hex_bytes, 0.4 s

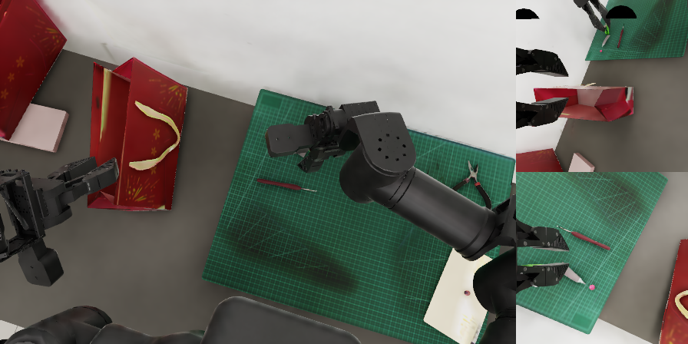R 97 954 250, -18 98 -1, -19 -2 98, 23. L -269 780 188, 35 76 55, -93 33 13, 40. Camera 1016, 0 98 22, 100 0 0

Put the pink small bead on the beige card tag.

95E9AF8667DC831902C5D800800800800800800A00
